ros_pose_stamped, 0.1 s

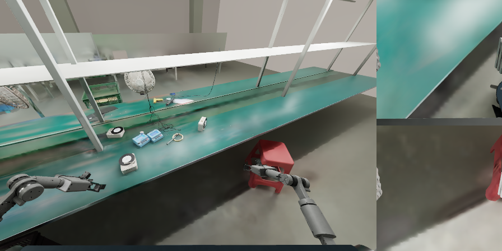R 590 -432 25, 72 1 -70, 1 -100 0, 81. L 414 489 105, 45 -15 -88, -32 -95 0, 81. Base. Camera 54 2 781, 79 0 -61, 0 -100 0
right_pose: {position: {x: 0.5896, y: -0.4321, z: 0.0245}, orientation: {x: -0.921, y: -0.006, z: -0.390, w: 0.001}}
right_gripper: {position: 0.0806}
left_pose: {position: {x: 0.4144, y: 0.4892, z: 0.1047}, orientation: {x: 0.957, y: -0.156, z: 0.240, w: 0.040}}
left_gripper: {position: 0.0806}
base: {forward: 0.0000, left: 0.0000, turn_left: 0.000}

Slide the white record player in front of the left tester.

right_pose: {position: {x: 0.5896, y: -0.4321, z: 0.0246}, orientation: {x: -0.921, y: -0.006, z: -0.390, w: 0.001}}
left_pose: {position: {x: 0.4144, y: 0.4889, z: 0.1048}, orientation: {x: 0.957, y: -0.156, z: 0.240, w: 0.041}}
base: {forward: 0.0097, left: 0.0003, turn_left: -0.016}
